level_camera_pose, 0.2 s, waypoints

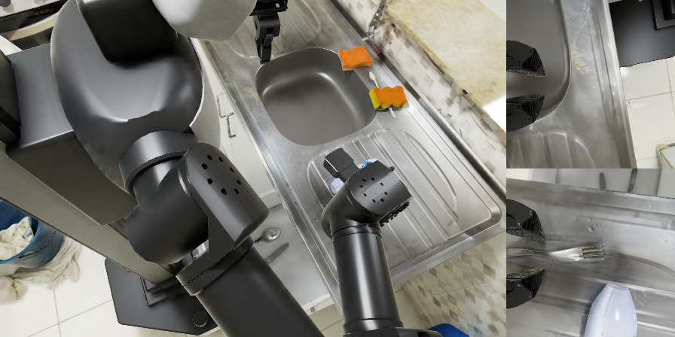R 235 790 241, 1 100 1, 83 -1 56, 38. L 26 718 753, -6 99 8, -21 -9 97, 22. Camera 819, 0 89 46, 100 0 0
R559697310501600501583499556038 L507679438494599508479491597022

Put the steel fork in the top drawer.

R559700310500600501583500556000 L506680438494599508479491597023
